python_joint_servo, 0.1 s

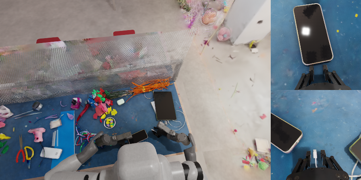R joints -35 23 8 -127 -8 29 54, 290 -136 33, 45 63 -63, 81 -59 0, 24. L joints -15 61 48 -131 -22 52 -37, 227 82 17, 3 -53 -85, -98 -17 8, 23. Camera 45 7 1249, 44 -3 -90, -10 -99 -2
right.servo_j([-0.605, 0.403, 0.134, -2.220, -0.137, 0.500, 0.947])
right.gripper.move(0.024)
left.servo_j([-0.254, 1.062, 0.842, -2.292, -0.391, 0.904, -0.649])
left.gripper.move(0.023)

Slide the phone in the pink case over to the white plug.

left.servo_j([-0.259, 1.013, 0.865, -2.291, -0.354, 0.910, -0.611])
left.gripper.move(0.022)
